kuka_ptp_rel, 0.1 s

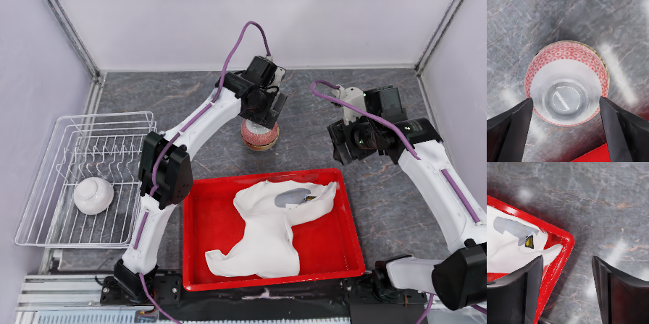R joints 13 74 69 -49 -9 -13, 299 -212 199, 52 30 -80, 50 -87 0, 56. L joints -35 132 125 -51 -4 -4, 452 -4 121, 46 -25 -85, -50 -87 -1, 71. Camera -152 15 957, 48 3 -87, 0 -100 -3

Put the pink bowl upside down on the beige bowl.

R: GRIP(56.6)
L: PTP_REL {A1 -0.08, A2 0.30, A3 1.50, A4 -1.14, A5 -0.04, A6 -0.07}
L: GRIP(71.8)
